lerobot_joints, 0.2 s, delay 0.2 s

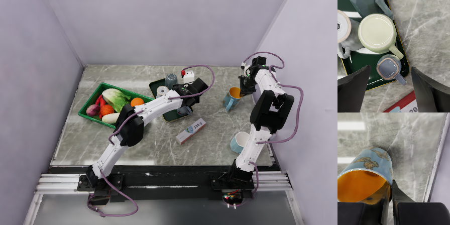R joints -15 123 105 -50 -4 -15, 460 -435 99, 38 -3 -92, 0 -100 3, 6. L joints -54 137 127 -46 -38 -44, 409 -100 132, 76 1 -65, 5 -100 4, 77. Camera -124 9 863, 51 -2 -86, -1 -100 2
{"right_j1.pos": -15.5, "right_j2.pos": 123.2, "right_j3.pos": 104.6, "right_j4.pos": -49.9, "right_j5.pos": -4.1, "right_j6.pos": -15.1, "right_grip.pos": 7, "left_j1.pos": -54.1, "left_j2.pos": 136.8, "left_j3.pos": 126.5, "left_j4.pos": -45.5, "left_j5.pos": -38.0, "left_j6.pos": -44.3, "left_grip.pos": 88}

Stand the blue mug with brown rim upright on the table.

{"right_j1.pos": -15.4, "right_j2.pos": 122.7, "right_j3.pos": 104.4, "right_j4.pos": -51.4, "right_j5.pos": -5.4, "right_j6.pos": -14.0, "right_grip.pos": 0, "left_j1.pos": -54.0, "left_j2.pos": 136.3, "left_j3.pos": 126.3, "left_j4.pos": -45.8, "left_j5.pos": -38.0, "left_j6.pos": -39.9, "left_grip.pos": 87}
